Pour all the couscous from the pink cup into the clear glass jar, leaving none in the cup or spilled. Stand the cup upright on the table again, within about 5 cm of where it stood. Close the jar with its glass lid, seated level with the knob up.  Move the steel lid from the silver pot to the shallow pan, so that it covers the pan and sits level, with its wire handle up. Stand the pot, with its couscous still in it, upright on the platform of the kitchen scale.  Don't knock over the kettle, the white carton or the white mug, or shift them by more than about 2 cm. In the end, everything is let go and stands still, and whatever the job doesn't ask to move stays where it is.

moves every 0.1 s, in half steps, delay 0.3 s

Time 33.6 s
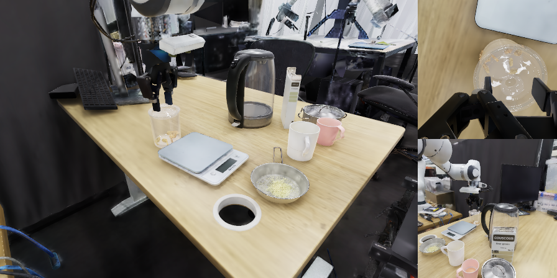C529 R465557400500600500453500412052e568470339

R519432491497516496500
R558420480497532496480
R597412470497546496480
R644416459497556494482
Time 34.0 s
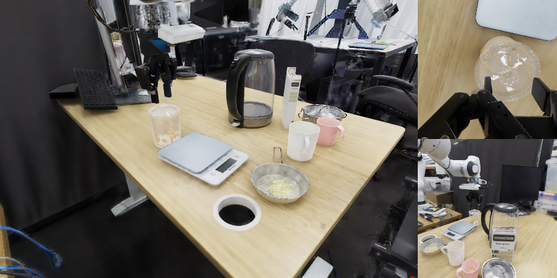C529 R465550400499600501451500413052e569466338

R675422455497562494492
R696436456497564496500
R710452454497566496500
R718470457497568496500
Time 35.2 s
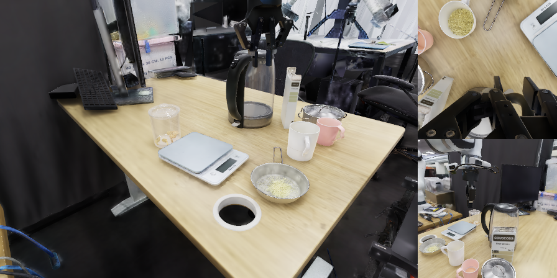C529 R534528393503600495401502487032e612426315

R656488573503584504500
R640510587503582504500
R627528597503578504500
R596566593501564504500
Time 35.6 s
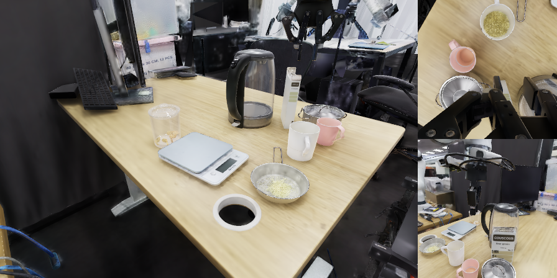C529 R562527398500600493404502529032e625422308

R571598587500550502500
R538622571500530500500
R517634560500516498500
R499612549500506498500
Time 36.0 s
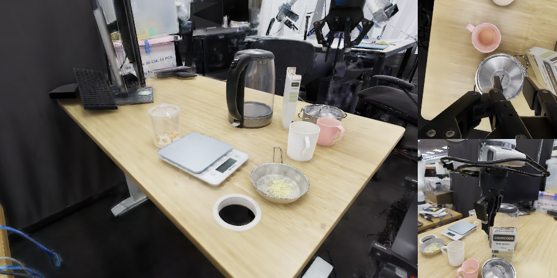C529 R583533409494600493422500563032e628423309

R494586541
R492554540
R491532536504496501500
R491512534504494501500
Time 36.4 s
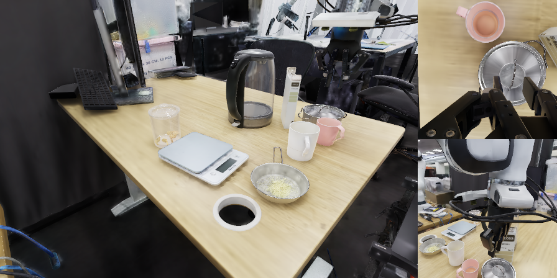C529 R588552413494600492430501571032e622425319

R490500532504494501500
R490494532504494501500
R490494532504494501500
R490494530504494501500
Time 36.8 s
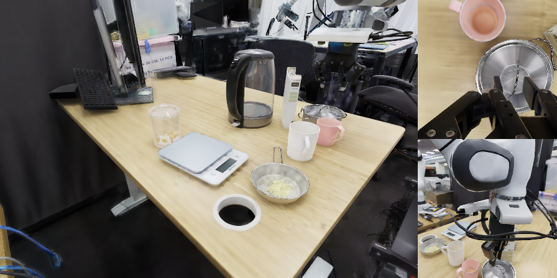C529 R588558413494600492430501572032e619426323

R490494530504494501500
R492494527
R493496523
R496500515
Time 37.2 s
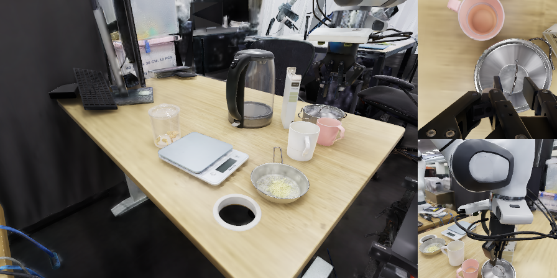C529 R588558414494600493430500571032e619426323

R499502508
hold
hold
R501498496
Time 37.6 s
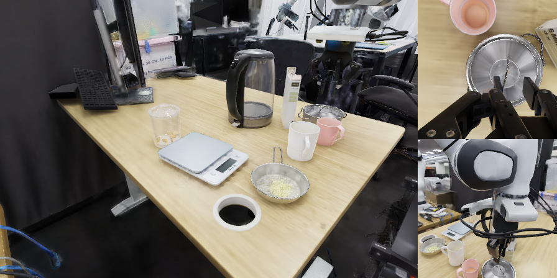C529 R587557417493600495428499570032e619427325

R501498494
R501496494
R501496494
R501496494
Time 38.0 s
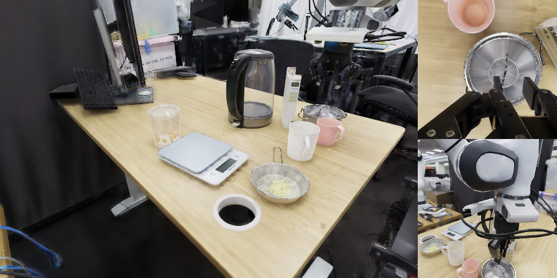C529 R587558418494600495428499570032e618427325

R499496494
R499496494
R501508494498514500500
R501520494498526500500
R501534496498540498500
R502546498500548498500
R500556502502536498500
R499562506504524497500
R497554507504512497500
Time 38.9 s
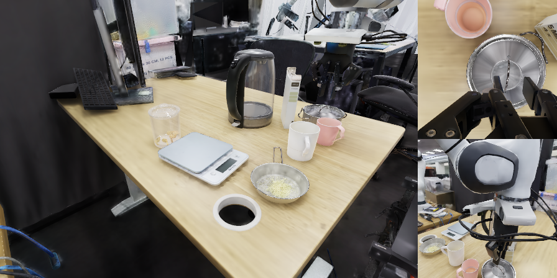C529 R588559417492599493437500578032e618428326

R497544508504508497500
R495530509504506499500
R495518509504504499500
R495512509506504499500
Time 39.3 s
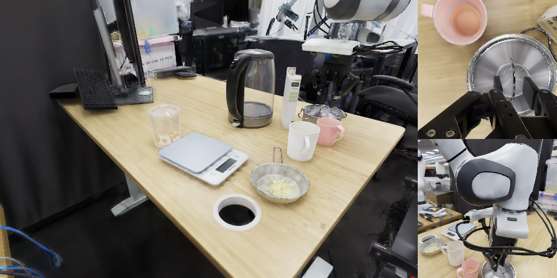C529 R588566416492599493446501584032e616429329

R495508509
R495508507
R495510507
R494510503504502499468
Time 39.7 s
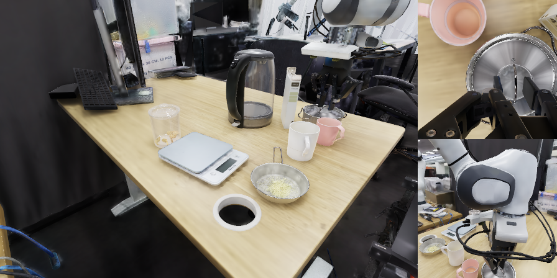C529 R588568416492599493447501585032e615430330

R496508503502502498468
R498506500500500500470
R498502500500500500480
R500500502500500500489
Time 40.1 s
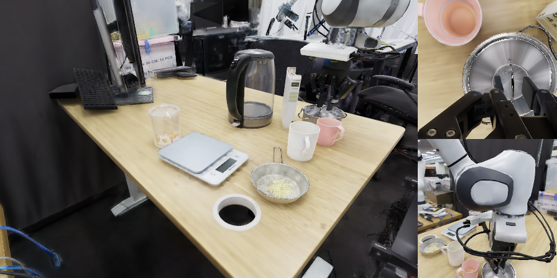C529 R588568417492600495447500585025e615430330

hold
hold
hold
hold
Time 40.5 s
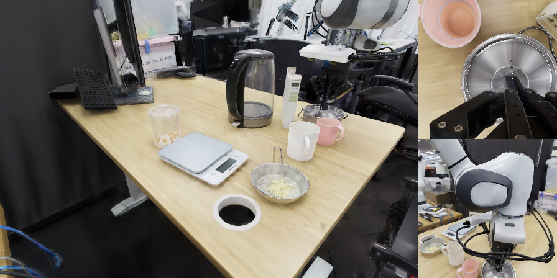C529 R587569417493600496448500585004e614430330

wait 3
R500486500
R500474500
R500460500
R502448498
R505438493
R508434489
R519426475497492496496
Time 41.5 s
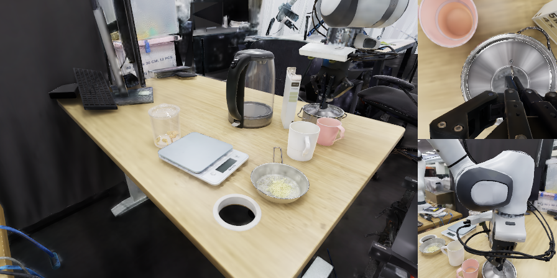C529 R587568418492600496448499585004e615430330

R525422466497488496496
R534416428497466496496
R541414393497448496496
R523426353498422498496
